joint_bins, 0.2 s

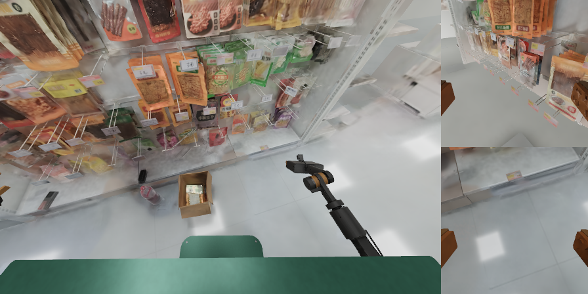R joints 117 -89 74 75 -8 -51 -158, 582 -427 577, 67 -1 -75, -4 -100 -2, 72. L joints -57 -54 45 -84 26 -78 107, 334 683 907, 81 -58 9, 58 81 1, 72. Base. Head 0 54. Camera 148 1 1340, 59 0 -81, -1 -100 0

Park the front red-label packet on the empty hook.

128 128 128 128 128 128 128 254 128 128 128 128 128 128 128 254 129 129 124 128 128
